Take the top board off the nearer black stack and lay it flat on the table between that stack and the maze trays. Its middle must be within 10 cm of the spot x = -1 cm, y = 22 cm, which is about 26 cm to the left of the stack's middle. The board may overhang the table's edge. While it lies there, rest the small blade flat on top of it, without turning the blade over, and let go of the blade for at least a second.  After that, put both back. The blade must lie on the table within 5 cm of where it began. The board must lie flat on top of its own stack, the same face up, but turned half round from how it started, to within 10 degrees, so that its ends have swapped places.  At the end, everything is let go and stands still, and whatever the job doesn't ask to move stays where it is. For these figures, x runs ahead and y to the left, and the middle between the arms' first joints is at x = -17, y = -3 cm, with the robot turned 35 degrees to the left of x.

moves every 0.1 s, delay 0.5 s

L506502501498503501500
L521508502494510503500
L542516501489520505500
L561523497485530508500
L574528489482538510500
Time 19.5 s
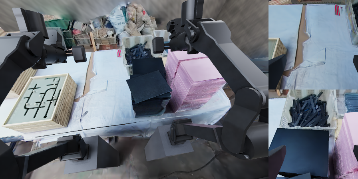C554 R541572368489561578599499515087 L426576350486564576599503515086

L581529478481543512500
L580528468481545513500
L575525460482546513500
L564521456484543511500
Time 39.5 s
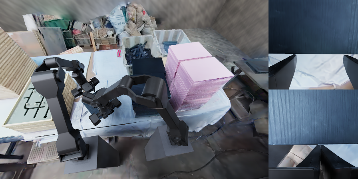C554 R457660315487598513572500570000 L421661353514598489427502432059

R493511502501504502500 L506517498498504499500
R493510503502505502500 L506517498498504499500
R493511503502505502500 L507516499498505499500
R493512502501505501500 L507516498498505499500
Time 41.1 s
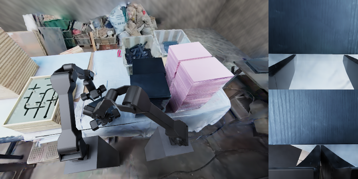C554 R453682312491598515585500552000 L426684357512598486414503449060

R497505505 L503510494
R499504502 L501505497
R501504499 L499501500
R501503498 L499499502
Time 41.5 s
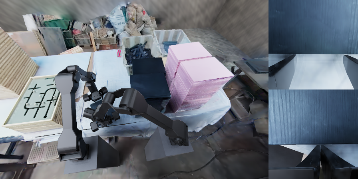C554 R452688311491598516587500549000 L427689357511598485412503453060

R502502497 L498498503
R503502495 L497499504
R502502496 L498499504
R503498495 L498496504
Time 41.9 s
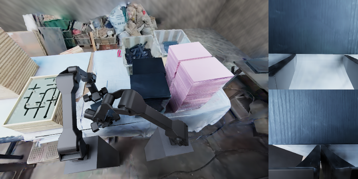C554 R452690311490598517587501549000 L427691357511598485412503453060

R503493494 L497493505
R503489495 L498489504
R502487498 L499486502
R501485499 L500485501
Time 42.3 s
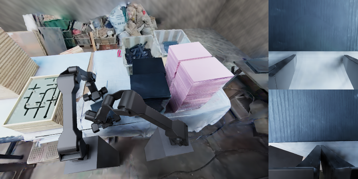C554 R453690310489598518588500548000 L427690358512598482412502453060

R500490500 L500491500
R500497500 L500496501
hold
hold
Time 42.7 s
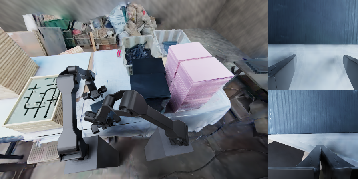C554 R453687308489598519588501548000 L426687359512598482412502453060

hold
hold
R502499505499494498540 L497499495500492502479
R503497511499488497540 L494499490500484503479
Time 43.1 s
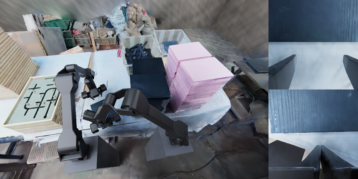C554 R453684308489598519588501548000 L426684360512598482412502453060

R503496514498485497540 L492499487499479503490
R502496514498485498530 L491499489500479503510
R502496513498484498512 L492499488500479503500
R502495513499484498507 L492499487500479504500
R502496513499485498500 L491499488500479504500
R502496514498485499500 L491499488500480503500
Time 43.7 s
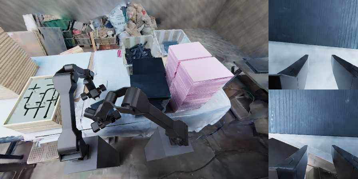C554 R454684311490598516583499556039 L425684357512598483419500442035

R503495514498485500500 L492499488500480502500
R503496514499485500500 L492498488500480503500
R502496514499485500500 L492498488501479503500
R502496514499485500500 L492499489501479503500
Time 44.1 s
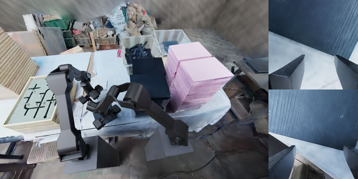C554 R455682316490599511569499572061 L422683353511598487439496421037

R503496514499484500500 L491499488500479502500
R503496514499485500500 L491499488500480502500
R502496513499485500500 L492499488500480502500
R503496513499485501500 L492499488500480502500
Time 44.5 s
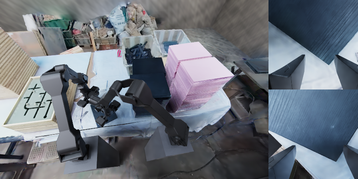C554 R455681322488599506550501586060 L418682348510599490466494406037

R503496514499484502500 L492499488501479503500
R503497514499484502500 L492499487501479503500
R503497513500485501500 L492498488501479502500
R503496513500486502500 L492498489501480502500
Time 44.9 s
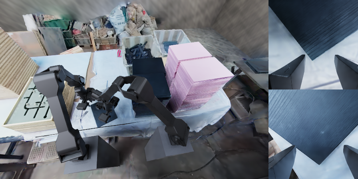C554 R456679327487599502533503594060 L416682344509599492491493401037

R502496513500485502500 L491499488501480502500
R502496513500486503500 L492499489500480502500
R501498508500491502500 L496499493500487501500
R501498507500492502500 L496499493500489501500
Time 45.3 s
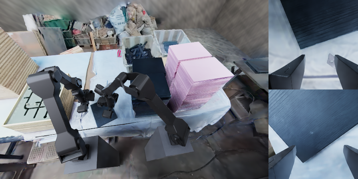C554 R457678332485599497513505599060 L413681340506600495520494402037

R501497509501490502500 L495500492501488501500
R502497509501490502500 L495500492501487501500
R501497509500491502500 L495499493501487501500
R501498507500492502500 L495499493500489501500
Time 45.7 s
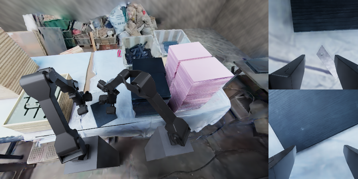C554 R458676336482598494493505600060 L410681335505600497546495411037

R502498507500492502500 L495499493500489500500
R502498506500493501500 L496500494500491500500
R501498505501494501500 L497499495501491501500
R501499505501495501500 L497500495501492501500
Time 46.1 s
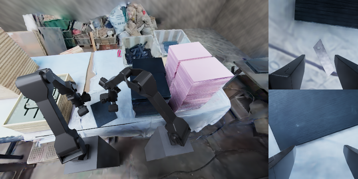C554 R458675339480598491480505598060 L408680333503600499561497421037

R501499504500495502500 L497499495500493500500
R500498505500495502500 L497499496500493500500
R500498505500495502500 L497499496500493501500
R500499504500495501500 L498500496500493501500
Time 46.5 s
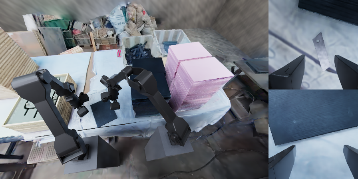C554 R459675342479597489472504596060 L406680331502600500570498428037

R501499503500495501500 L498500496500494500500
R501499504501495501500 L497500496501493500500
R501499504501495501500 L497499495501493500500
R501498505501496502500 L497500495500493501500
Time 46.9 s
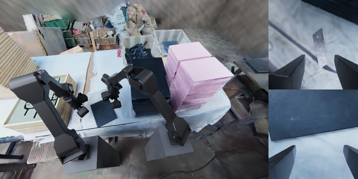C554 R459674344477597488464503593060 L405680329502600500578499437037

R501499504500496502500 L497500496500494501500
R501499503500495501500 L497499496500494500500
R500499503500496501500 L498499497500495500500
L499500499501497500500
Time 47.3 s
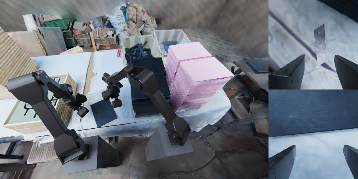C554 R459674345477596487459502591060 L404679328501600501582500443037

hold
hold
hold
hold
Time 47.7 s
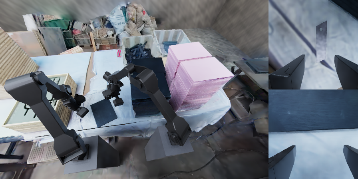C554 R460673347475596487453500588060 L403679327500600501586501450037

L502505500
L503510500
L503512500
L502510501
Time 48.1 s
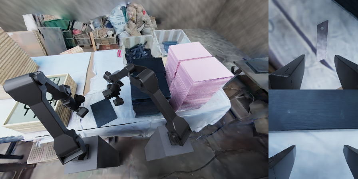C554 R460673347475596486452500588060 L403679326500600502587501452037

L502509500
L502508501
L501508501
L501507501
L501506501
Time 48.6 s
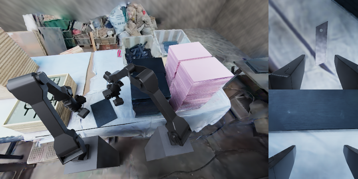C554 R460673347475596486452500588060 L404683326500600502587501451037

L501505501
L501505501
L501505501
L501505501
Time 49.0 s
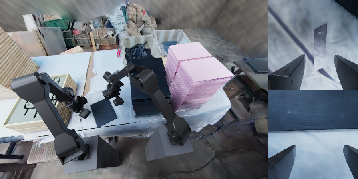C554 R460673347475596486452500588060 L404686326500600502587501451037

L501504501
L501504500
L500504500
L499504501
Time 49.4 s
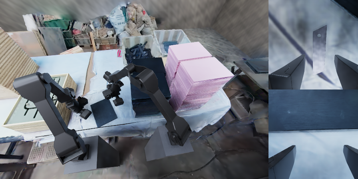C554 R460673347475596486452500588060 L405688327500600502587501451037

L500505500
L500505501
L500505501
L500504501
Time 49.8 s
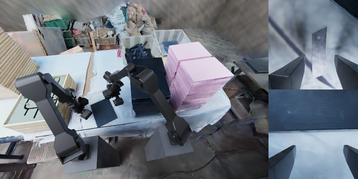C554 R460673347475596486452500588060 L405689327500600502587501451037

L500502500
hold
hold
hold
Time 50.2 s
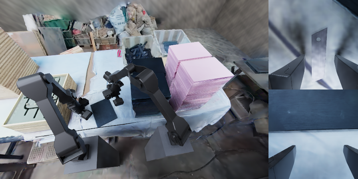C554 R460673347475596486452500588060 L405691327500600502587501451037

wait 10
L500501500499500500463
L500501500499500500463
L500500500500500500477
L500501500500500500487
L500501499500500500487
L500500500500500500487
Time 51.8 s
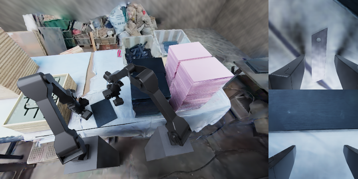C554 R460673347475596486452500588060 L405691327500600502587501451031

hold
hold
hold
hold
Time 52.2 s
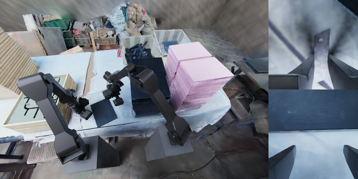C554 R460673347475596486452500588060 L405691327499600502587501451014

L500496499
L501492499
L504489501
L507488504
L508487505
L506491502
L508496504
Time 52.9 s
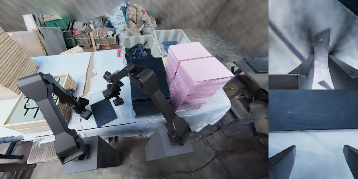C554 R460673347475596486452500588060 L405691327499600502587502451014

L511499505
L513499507
L513499507
L513499507
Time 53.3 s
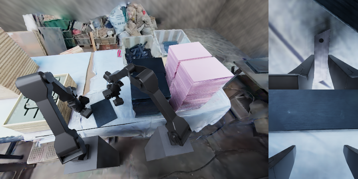C554 R460673347475596486452500588060 L407686328499600502587501451014

L513499507
L513499507
L513499508
L508499505
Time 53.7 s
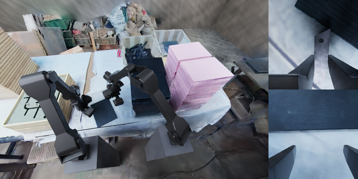C554 R460673347475596486452500588060 L412686330499600501587501451014

L507500505
L510499506
L513499508
L512499506
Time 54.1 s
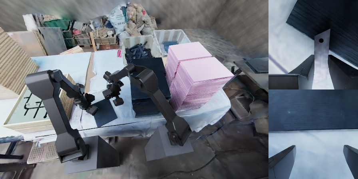C554 R460673347475596486452500588060 L417686333499600502587501451014

L511499505
L510499505
L509500505
L508500504
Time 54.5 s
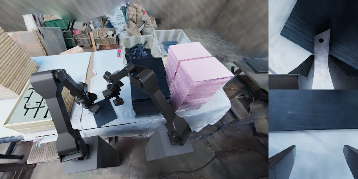C554 R460673347475596486452500588060 L422686336499600501587501451014

L507499504
L506499504
L506499504
L504499503500501499490
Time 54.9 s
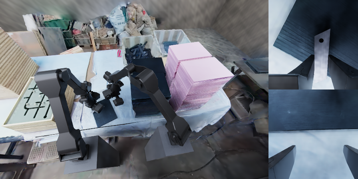C554 R460673347475596486452500588060 L426686338499600501587501451014

L503501502
L502502502
L504503502
L503502502
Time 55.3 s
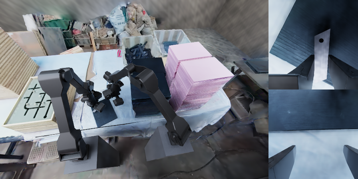C554 R460673347475596486452500588060 L428686339499600501587501451014

L503502502
L503502502
L503503502
L503502503
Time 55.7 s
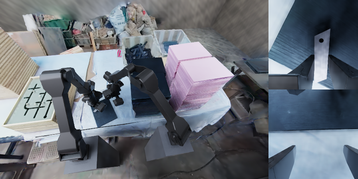C554 R460673347475596486452500588060 L429686340500600501587501451014

L503501502
L501502501
L500503500
L500504500
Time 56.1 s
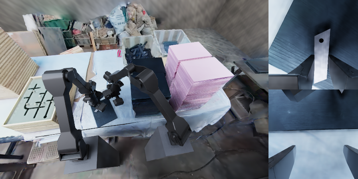C554 R460673347475596486452500588060 L431688340500600501587501451014

L500503500
hold
hold
hold
